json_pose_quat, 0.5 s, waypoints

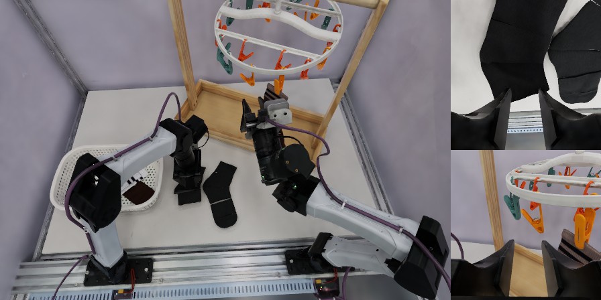R 307 -107 398, 93 15 33, 16 -99 1, 34. L 257 85 75, 4 -4 -100, -3 -100 3, 34. Camera -126 -29 888, 52 -1 -85, -5 -100 -2
{"right": {"position": [0.307, -0.107, 0.398], "rotation": [0.060, -0.576, -0.051, -0.813], "gripper": 0.034}, "left": {"position": [0.257, 0.085, 0.075], "rotation": [0.018, 1.000, -0.014, 0.020], "gripper": 0.034}}

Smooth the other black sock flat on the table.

{"right": {"rotation": [0.060, -0.576, -0.052, -0.814], "gripper": 0.035}, "left": {"position": [0.217, 0.089, 0.070], "rotation": [0.012, 0.983, 0.100, -0.154], "gripper": 0.033}}
